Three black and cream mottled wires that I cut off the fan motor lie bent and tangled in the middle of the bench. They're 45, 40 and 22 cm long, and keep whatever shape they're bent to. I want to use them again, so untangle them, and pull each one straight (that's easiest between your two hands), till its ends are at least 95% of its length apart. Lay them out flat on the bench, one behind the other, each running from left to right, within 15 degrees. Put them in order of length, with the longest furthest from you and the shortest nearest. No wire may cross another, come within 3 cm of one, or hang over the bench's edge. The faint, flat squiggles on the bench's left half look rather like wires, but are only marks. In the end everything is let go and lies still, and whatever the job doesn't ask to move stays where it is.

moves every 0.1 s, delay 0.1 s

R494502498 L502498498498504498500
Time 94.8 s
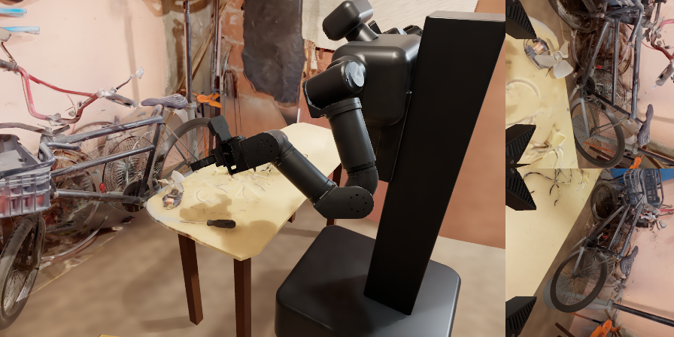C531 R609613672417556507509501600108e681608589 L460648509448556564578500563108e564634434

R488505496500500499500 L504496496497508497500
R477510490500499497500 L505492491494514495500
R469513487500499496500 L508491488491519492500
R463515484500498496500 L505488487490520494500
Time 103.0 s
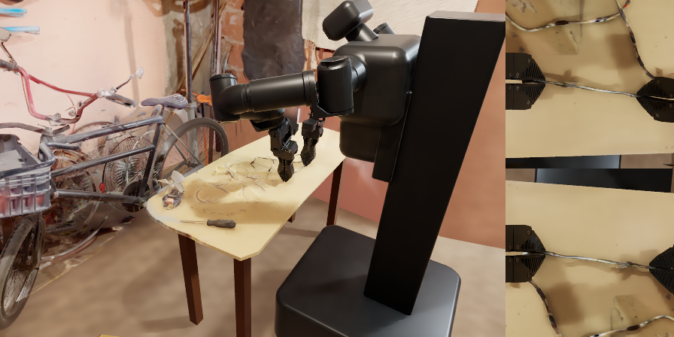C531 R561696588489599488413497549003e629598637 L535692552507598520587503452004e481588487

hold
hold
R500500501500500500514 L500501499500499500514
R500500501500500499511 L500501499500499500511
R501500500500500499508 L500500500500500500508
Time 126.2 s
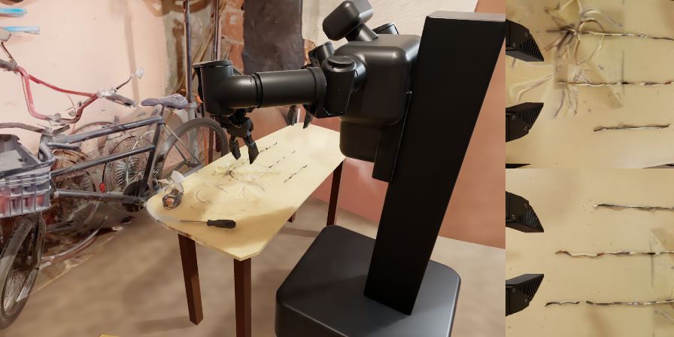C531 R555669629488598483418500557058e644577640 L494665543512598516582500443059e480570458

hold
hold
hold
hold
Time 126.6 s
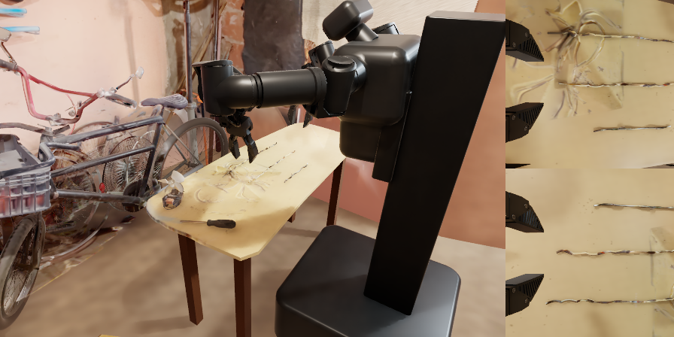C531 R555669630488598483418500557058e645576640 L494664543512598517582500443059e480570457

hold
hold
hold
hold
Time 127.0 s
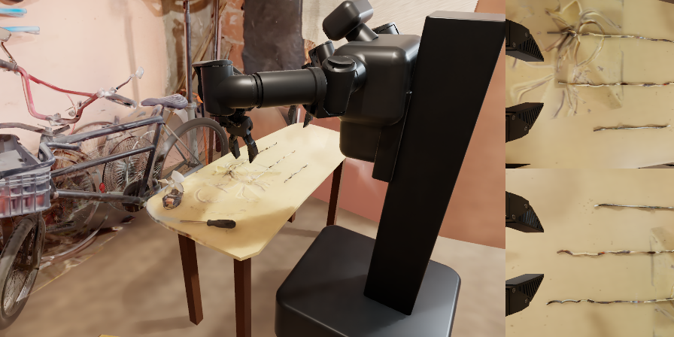C531 R555669630488598483418500557058e645576640 L494664543512598517582500443059e480570457

hold
hold
hold
hold
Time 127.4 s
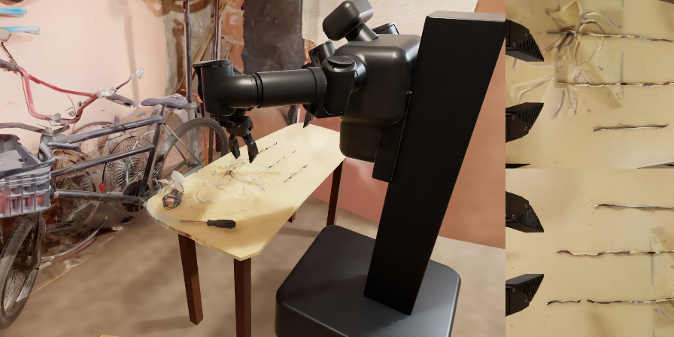C531 R555669630488598483418500557058e645576640 L494664543512598517582500443059e480570457

done
